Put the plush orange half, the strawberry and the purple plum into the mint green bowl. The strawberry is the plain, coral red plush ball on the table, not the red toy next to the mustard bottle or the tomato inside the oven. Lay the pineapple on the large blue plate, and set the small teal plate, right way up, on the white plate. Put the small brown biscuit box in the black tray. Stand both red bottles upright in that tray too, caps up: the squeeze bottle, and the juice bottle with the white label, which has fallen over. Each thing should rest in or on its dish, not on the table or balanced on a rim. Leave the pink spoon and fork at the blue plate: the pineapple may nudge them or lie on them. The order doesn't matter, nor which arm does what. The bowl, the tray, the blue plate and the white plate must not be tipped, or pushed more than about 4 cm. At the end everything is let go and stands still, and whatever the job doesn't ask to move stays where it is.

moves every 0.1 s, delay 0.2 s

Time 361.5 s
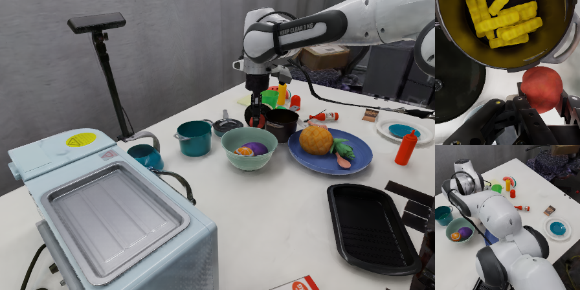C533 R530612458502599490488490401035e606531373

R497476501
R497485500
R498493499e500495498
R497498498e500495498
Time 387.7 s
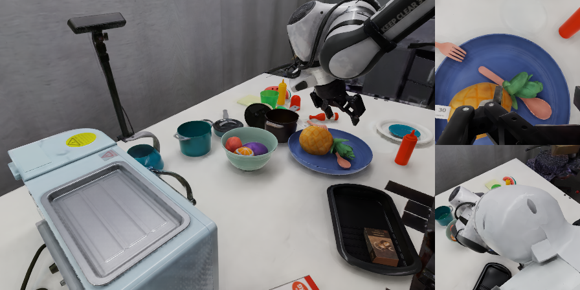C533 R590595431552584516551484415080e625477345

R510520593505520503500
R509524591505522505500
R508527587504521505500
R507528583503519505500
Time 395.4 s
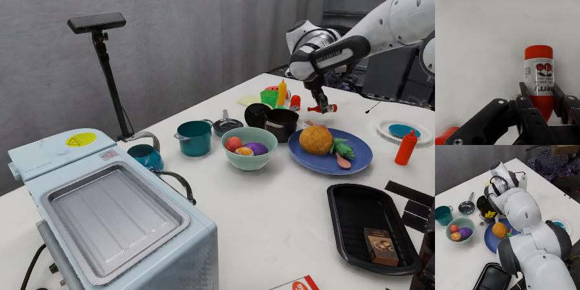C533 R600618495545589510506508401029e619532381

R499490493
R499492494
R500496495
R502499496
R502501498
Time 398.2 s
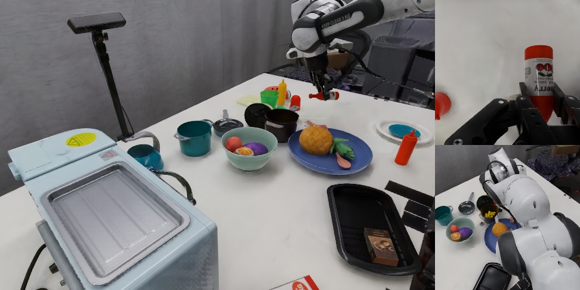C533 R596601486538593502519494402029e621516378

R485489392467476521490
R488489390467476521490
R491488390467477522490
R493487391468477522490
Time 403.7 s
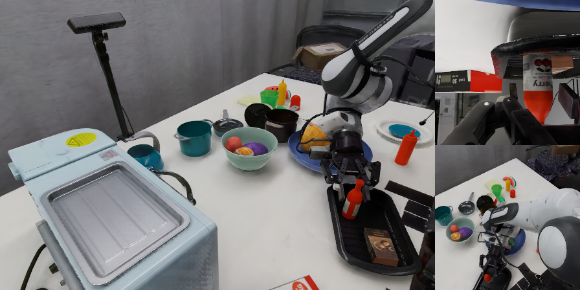C533 R577615367488545412599500487051e644495373

R506458519501501498500
R511472527508503496500
R515485533514504494500
R533495542521507490516
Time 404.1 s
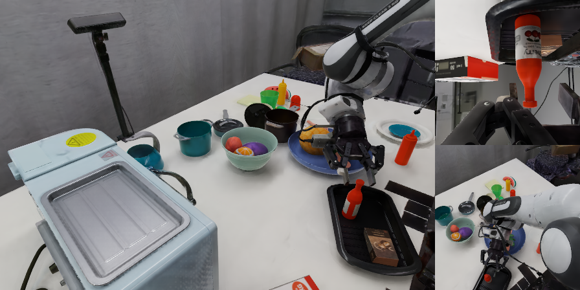C533 R579606370490544411599498488051e644492371

R548503549527508487516e513464463
R564500550532511485513
R574495547534513484500
R580487542535514484500
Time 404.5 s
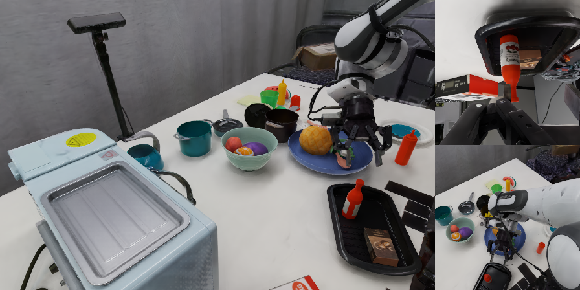C533 R586603383490558419598494483063e646485365

R582481538535515484500
R579480539536516485500
R577482541536516487500
R567488543534516490500
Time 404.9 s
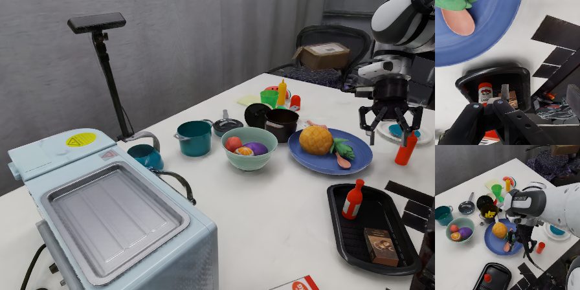C533 R611600401491584447593488465067e651472348

R558494544531515492500
R545501538525513494500
R535506533521511496500
R520509518513507498500
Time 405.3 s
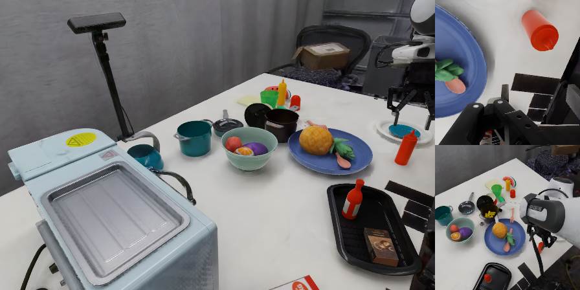C533 R631595416494597478585494448067e651465333

R510510506506504499500
R503508501503503499500
R501505501503502499500
R500504502503502500500
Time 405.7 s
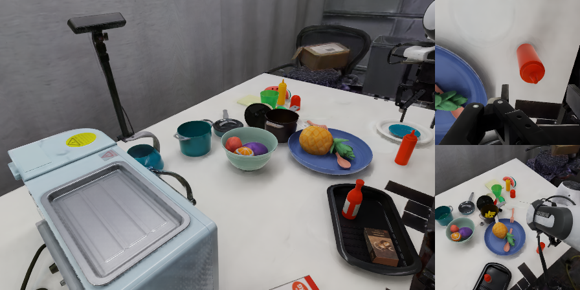C533 R637597421494599490582499442067e652465331

R500503502503501500500
R500503502
R500503502
R500502501
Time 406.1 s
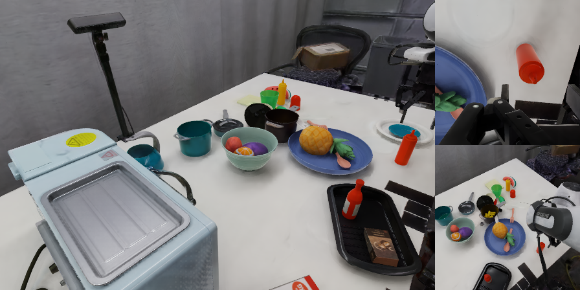C533 R638597421494599490581499442067e652465331

hold
hold
hold
hold
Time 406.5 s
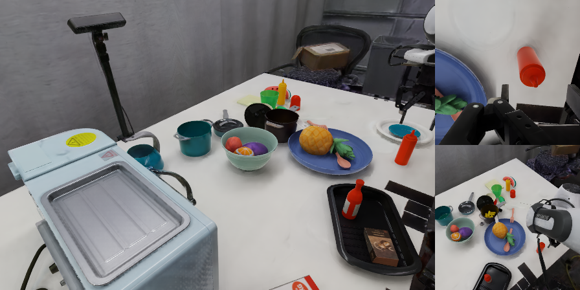C533 R638598422494600492581500441067e652465330

hold
hold
hold
hold
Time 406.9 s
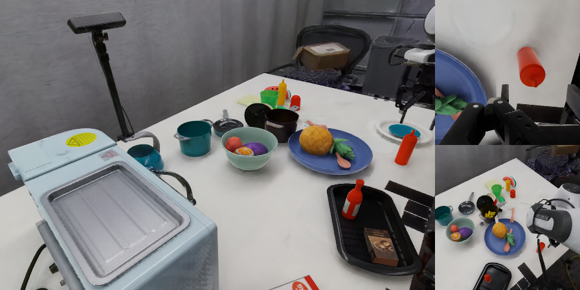C533 R638598422494600493581500441067e652465330

hold
R500510504501501499500
R501518509503501499500
R501529508
R501538505
R500540502
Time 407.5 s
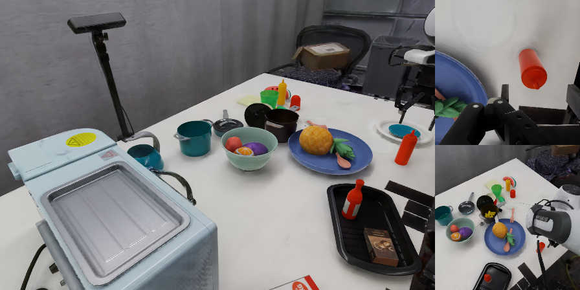C533 R638599422494600495580501440067e652465331

R500538501498499500500
R500532502
R501527503
R501521503498498499500
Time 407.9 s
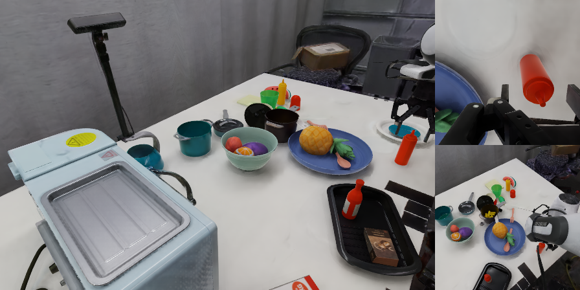C533 R638608422494600496580502440067e653466336

R502517502
R502513502498499499500
R502511503
R503509504498499499460
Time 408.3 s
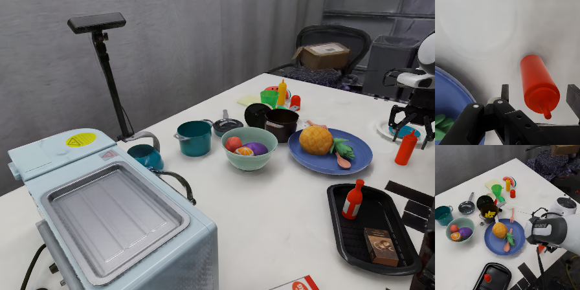C533 R637613421494600494580501440067e654468340

R503508504499499499460
R503507505499499499460
R503507505499499499460
R503506505499499499460
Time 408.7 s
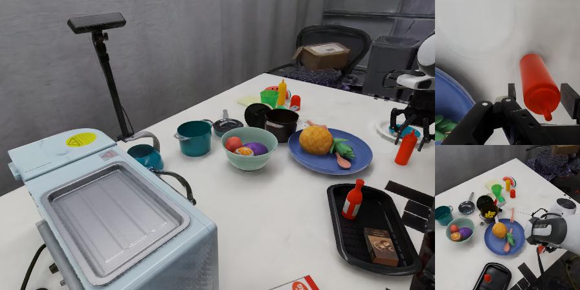C533 R637614420493600493580501440054e655468341

R503506505499499499465
R503507505499499499468
R502506504499499500468
R501506502499499500468
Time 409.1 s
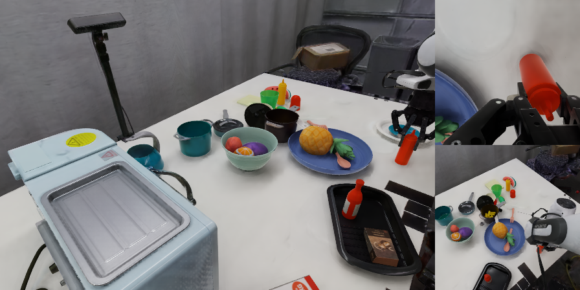C533 R637614421494600493580501440033e655469341

R500506500
R500506500
R500506500
R500506500
R498496495497499501490
R496486490495499501490
R496478490496499501490
R495469493
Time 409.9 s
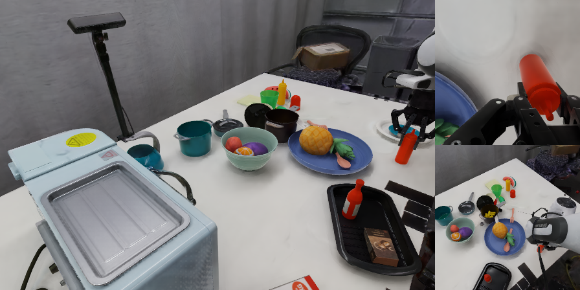C533 R638614422494600493580500440033e655469342

R495466498500500501490
R495468501502499501490
R495476499
R494483497
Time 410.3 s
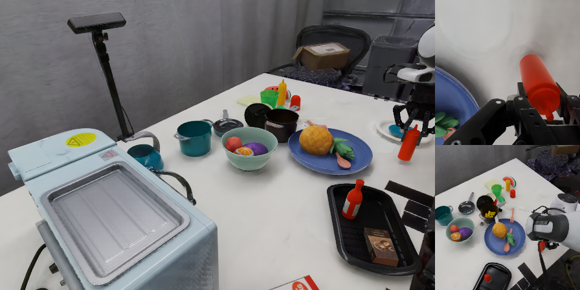C533 R638609421495600491580499440033e654468339

R494489494
R494491493
R494492493
R494492493
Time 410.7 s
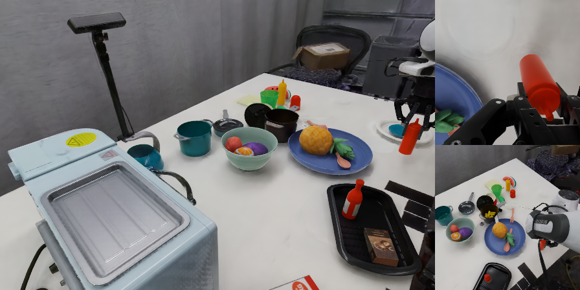C533 R638606423496600493580499440033e653467336

R495492494
R497494496
R499497497
R501500497
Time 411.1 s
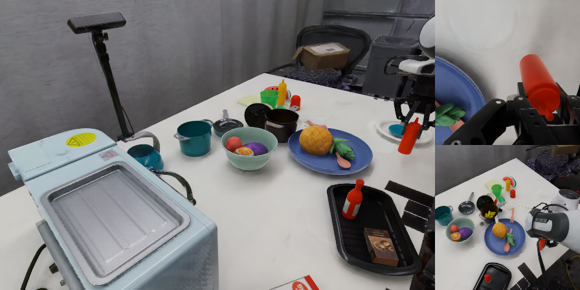C533 R637605422494600492580500440033e653466335

R501502498
R501502499
hold
hold
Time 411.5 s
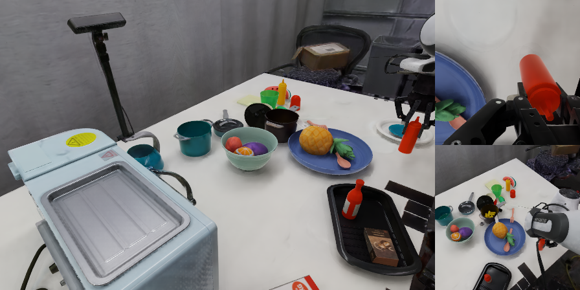C533 R637604421494600492581500441033e653466334

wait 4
R489500494501508501490
R478499487501516502490
R461497468501523501490
R448495451500526499490
R440491437500524497490
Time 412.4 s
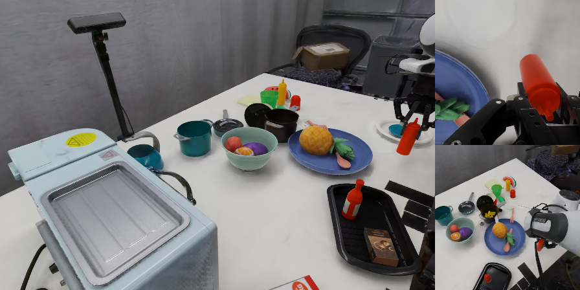C533 R633604419491599492576502435033e652465332

R438487429500522496490
R440484431502521496490
R442483436505520496490
R447489441506520497490
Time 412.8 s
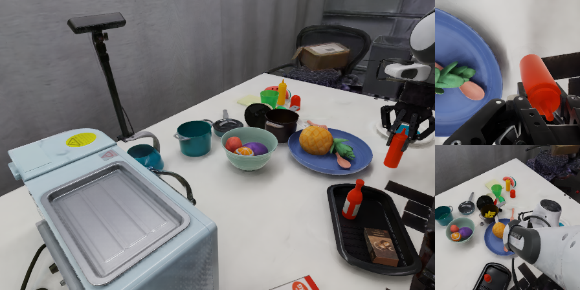C533 R615603402489599491560499420033e646463321

R450497444506520498490
R459507451504518498490e500502466
R466514457503515499490e501501484
R475518468502510499490
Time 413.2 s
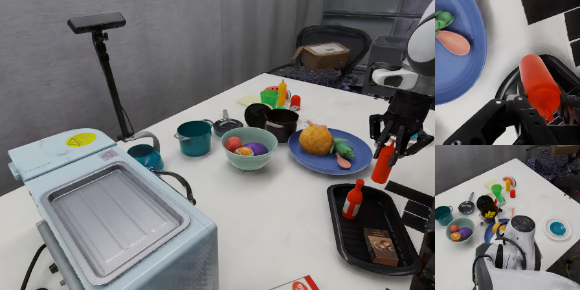C533 R598601385489599495547500412033e641463305

R480519475502506499490
R486521485501503499490
R489523491500501500490
R491523492498501500490
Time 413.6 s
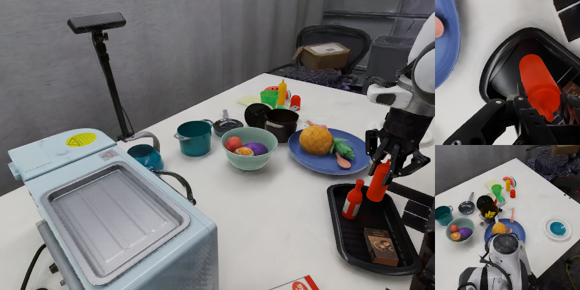C533 R591606373491600499539502408033e641463301

R493522491496501500490
R493516493496501500490
R493510497
R493506500
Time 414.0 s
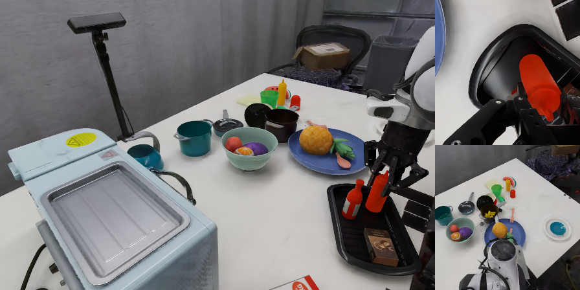C533 R590611371492600498539502408033e640463305

R493503502
R493502503
R493501503
R493501502
